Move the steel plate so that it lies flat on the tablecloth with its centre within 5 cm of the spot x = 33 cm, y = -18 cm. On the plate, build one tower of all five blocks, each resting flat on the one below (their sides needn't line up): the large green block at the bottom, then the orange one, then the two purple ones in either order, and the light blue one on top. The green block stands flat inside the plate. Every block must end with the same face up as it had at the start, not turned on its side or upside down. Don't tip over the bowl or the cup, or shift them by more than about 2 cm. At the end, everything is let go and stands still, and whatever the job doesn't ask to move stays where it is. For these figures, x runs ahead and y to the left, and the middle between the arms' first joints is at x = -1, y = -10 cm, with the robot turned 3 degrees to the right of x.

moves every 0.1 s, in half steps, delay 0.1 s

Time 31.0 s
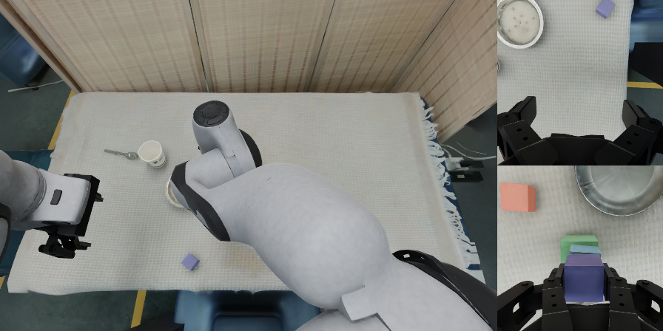C567 R481694320500600500483500402033e525568230 L419642275501600501495501400085e411560155

R500496500500500500467
R503480495500500500467
R504462491
R528454474
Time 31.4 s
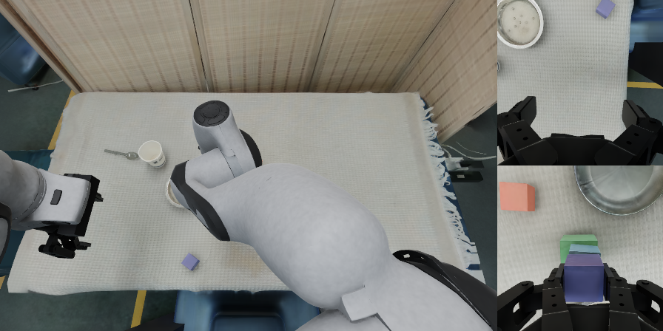C567 R480693320499600501482500402033e525567229 L419642275501600501495501400085e411560155

R552448454
R561456448
R576474432
R582490424
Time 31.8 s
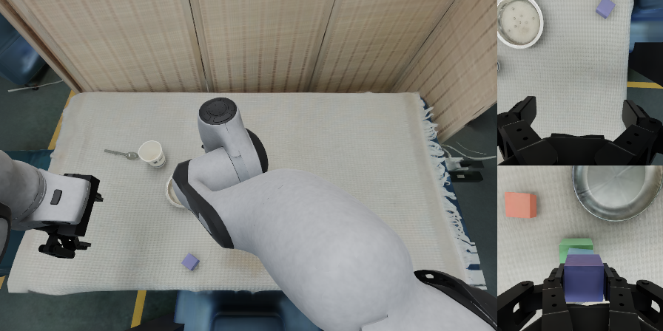C567 R486688316499600501483501402033e527563224 L419642275501600501495501400085e411560155

R586502420
R571504433
R571508433
R570510430
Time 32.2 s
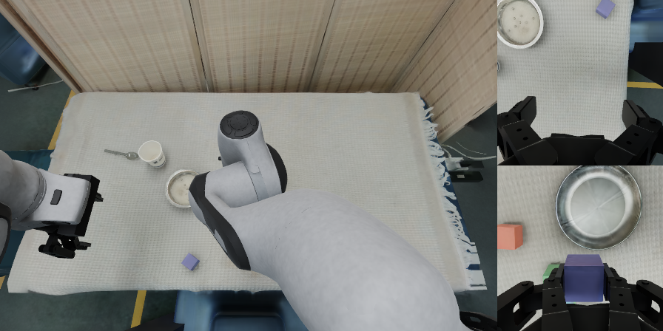C567 R495689309499600500482500402033e530560218 L419642275501600501495501400085e411560155

R577514426
R565510436
R568512435
R568512433
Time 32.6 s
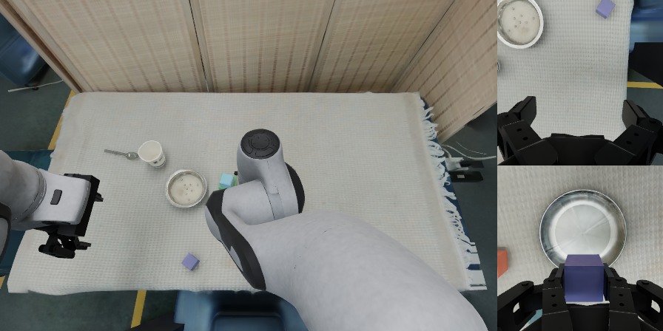C567 R504692301499600499482499402033e532557213 L419642275501600501495501400085e411560155

R573518429
R563514440
R564518438
R564522438
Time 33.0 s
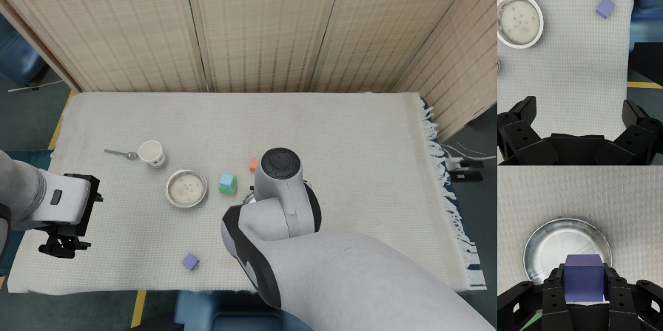C567 R513696293499600500482499402033e533556209 L419642275501600501495501400085e411560155

R568528433
R559524444
R555530447
R550534453
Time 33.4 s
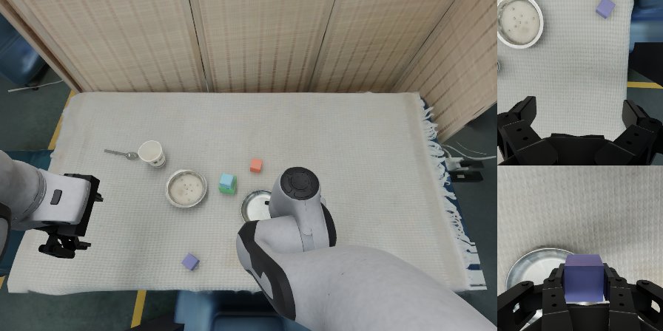C567 R521701286500600500482500402033e535555207 L419642275501600501495501400085e411560155

R545536458
R539536461
R533534469
R523534476
